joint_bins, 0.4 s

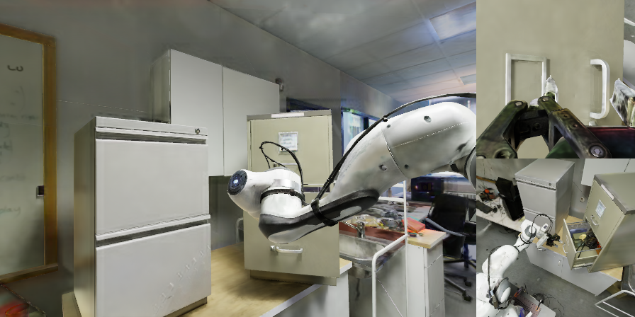R joints -12 -2 22 -112 -60 106 0, 595 -97 312, 24 -80 -54, -38 44 -82, 60. Camera 36 510 545, 82 -58 2, -58 -82 -2

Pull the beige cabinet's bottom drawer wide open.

121 129 121 184 187 110 59 173
